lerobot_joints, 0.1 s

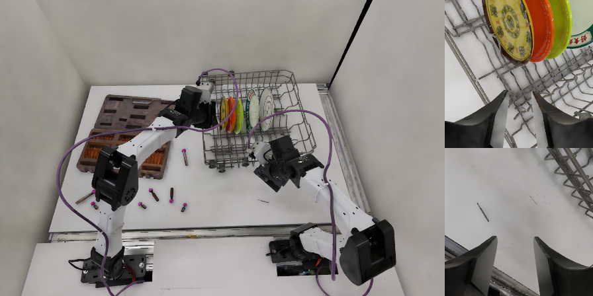R joints 18 63 46 -48 -2 -29, 225 -246 121, 41 17 -90, 70 -69 19, 45. L joints -34 123 104 -20 7 -17, 462 -49 158, 57 -54 -62, -46 -83 30, 31. Camera -166 -9 984, 52 -7 -85, -10 -99 2
{"right_j1.pos": 18.2, "right_j2.pos": 62.5, "right_j3.pos": 46.4, "right_j4.pos": -47.7, "right_j5.pos": -1.6, "right_j6.pos": -29.2, "right_grip.pos": 53, "left_j1.pos": -34.5, "left_j2.pos": 122.8, "left_j3.pos": 104.2, "left_j4.pos": -20.2, "left_j5.pos": 7.2, "left_j6.pos": -17.2, "left_grip.pos": 36}

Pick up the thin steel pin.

{"right_j1.pos": 25.4, "right_j2.pos": 73.4, "right_j3.pos": 53.9, "right_j4.pos": -60.7, "right_j5.pos": 0.4, "right_j6.pos": -35.4, "right_grip.pos": 40, "left_j1.pos": -35.4, "left_j2.pos": 131.4, "left_j3.pos": 115.8, "left_j4.pos": -23.8, "left_j5.pos": 7.2, "left_j6.pos": -18.2, "left_grip.pos": 36}
